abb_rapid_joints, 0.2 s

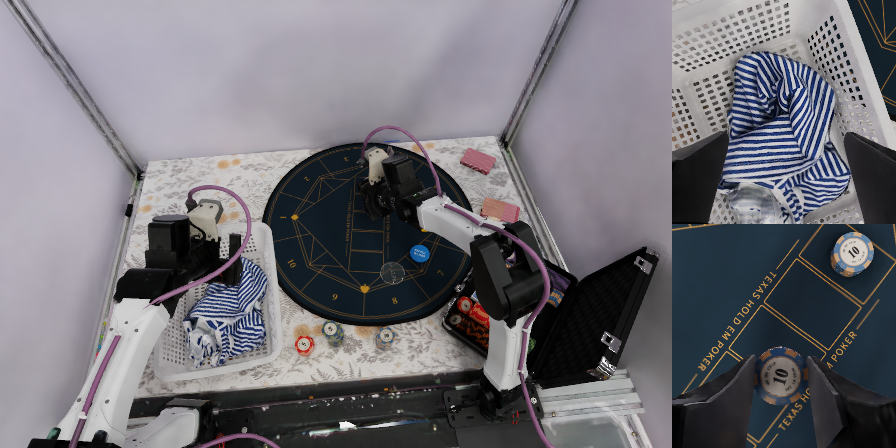R joints 20 114 80 -7 -6 -5, 489 -112 94, 68 36 -64, 47 -88 0, 40. L joints -9 67 58 -37 7 4, 306 245 185, 67 -22 -71, -28 -96 3, 88. Camera -101 15 930, 54 -3 -84, -9 -100 -2
T_ROB_R: MoveAbsJ [19.8,113.5,80.2,-7.4,-6.3,-5.1], vmax, fine, tool0;
T_ROB_R: g_MoveTo 39.5;
T_ROB_L: MoveAbsJ [-8.7,67.0,58.1,-37.3,7.2,4.3], vmax, fine, tool0;
T_ROB_L: g_MoveTo 88.0;

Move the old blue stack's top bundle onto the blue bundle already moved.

T_ROB_R: MoveAbsJ [17.3,129.7,105.1,-15.6,-1.8,-0.8], vmax, fine, tool0;
T_ROB_R: g_MoveTo 25.8;
